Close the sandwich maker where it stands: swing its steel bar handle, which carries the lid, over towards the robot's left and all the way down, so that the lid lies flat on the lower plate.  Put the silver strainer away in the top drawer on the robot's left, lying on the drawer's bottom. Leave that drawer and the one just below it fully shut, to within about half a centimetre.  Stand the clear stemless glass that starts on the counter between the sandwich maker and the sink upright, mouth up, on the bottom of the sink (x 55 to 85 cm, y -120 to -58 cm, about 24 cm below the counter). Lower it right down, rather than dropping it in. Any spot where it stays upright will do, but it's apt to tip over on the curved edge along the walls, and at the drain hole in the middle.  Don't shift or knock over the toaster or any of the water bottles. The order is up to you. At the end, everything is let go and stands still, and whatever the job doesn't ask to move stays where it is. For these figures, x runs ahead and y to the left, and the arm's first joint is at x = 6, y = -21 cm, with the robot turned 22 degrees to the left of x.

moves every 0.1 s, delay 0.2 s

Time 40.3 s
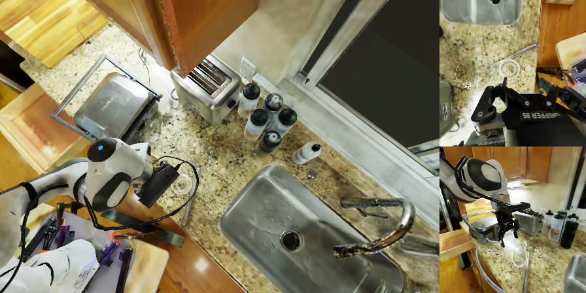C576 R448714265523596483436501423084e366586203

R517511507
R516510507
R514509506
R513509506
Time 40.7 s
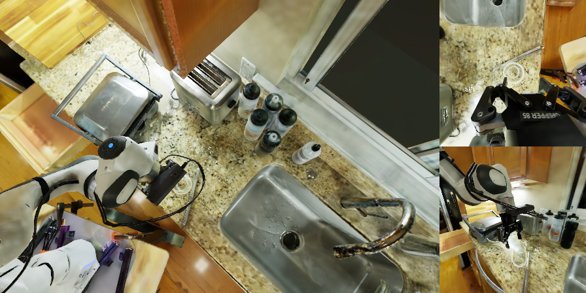C576 R452717266523596482437501423084e369587208

R513509506
R513509506
R512509506
R509508505
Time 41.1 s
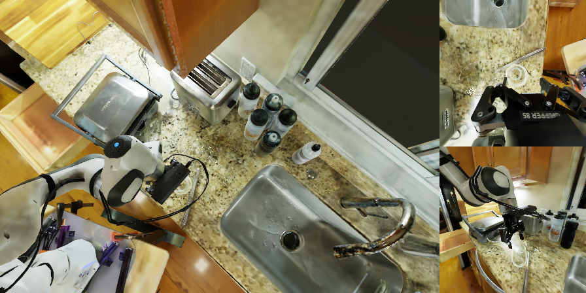C576 R455718267524596482437501423084e371587210

R507507504
R505506504
R504505504
R503505503
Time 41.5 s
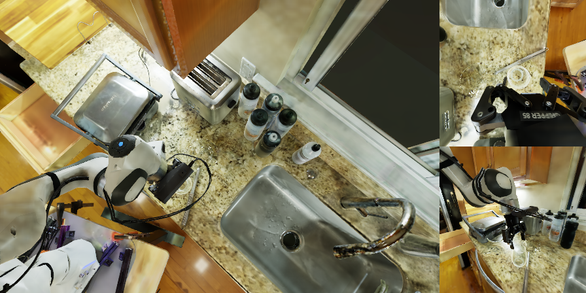C576 R457719267523595482437501423084e372588212

R503505503
R503504503
R502503503
R501502503
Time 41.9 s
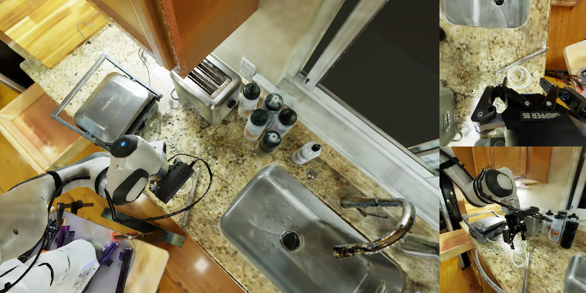C576 R457719267522596482436500423084e373588213

R499501502
R498500501
R498499501
R498499500
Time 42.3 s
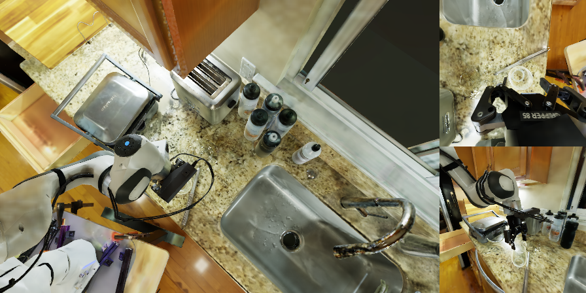C576 R458720268522596482436500423083e374589214

hold
hold
hold
hold
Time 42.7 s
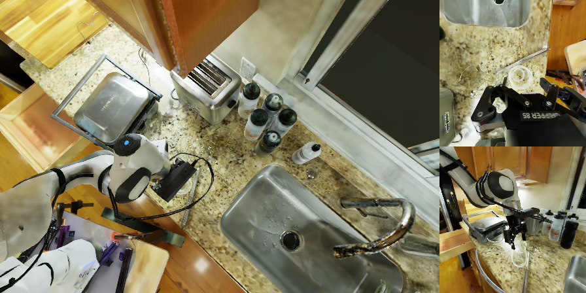C576 R458720268522596482436500423083e374589214

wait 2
R500506499
R500513500
R500520500
R500524499
R500523499
R501520499
R501517500
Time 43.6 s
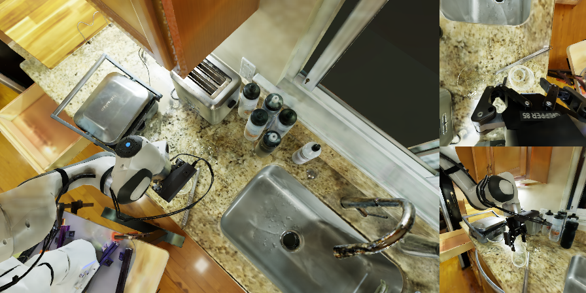C576 R458724268522596482437500423083e375590216

R501515500
R501515500
R501515499
R501515499
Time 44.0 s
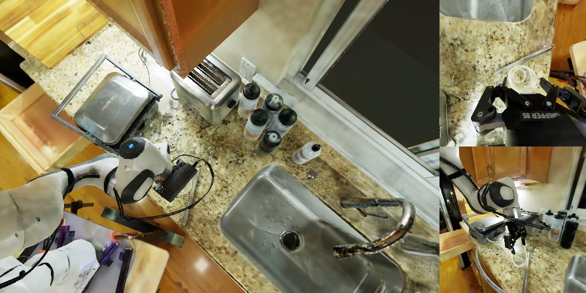C576 R458728268521596482437499422083e377591219

R501512499
R500509499
R500507499
R501505499
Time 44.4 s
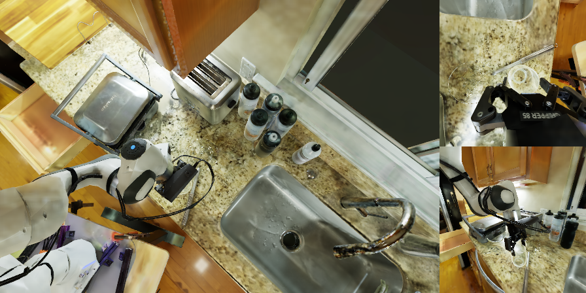C576 R458730268521596482437499422083e378592220

R501504499
R501504499
R500504499
R500504499
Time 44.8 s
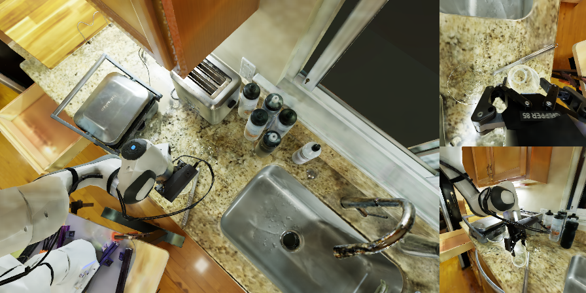C576 R458731268521596482437500422083e378592221

R501502499
hold
hold
hold
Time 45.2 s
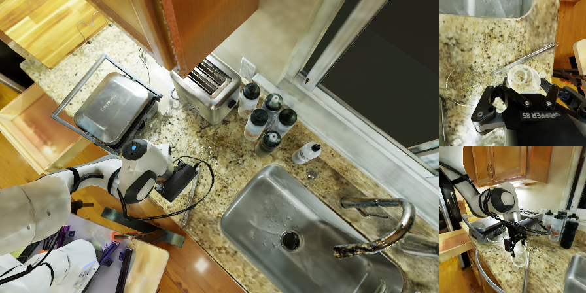C576 R458732268521596482436500423083e379592221

hold
hold
hold
hold
